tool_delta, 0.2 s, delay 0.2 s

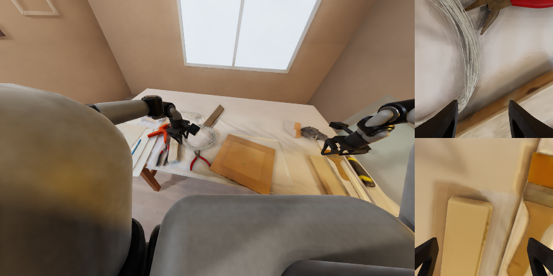R 574 424 320, 0 99 16, 100 0 -1, 77. L -122 434 409, 12 99 -7, -47 0 -88, 44. Base. Camera 501, 0 72 70, 100 -1 0

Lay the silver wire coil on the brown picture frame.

R500500500500500500499 L508491501499500508501 B500500500
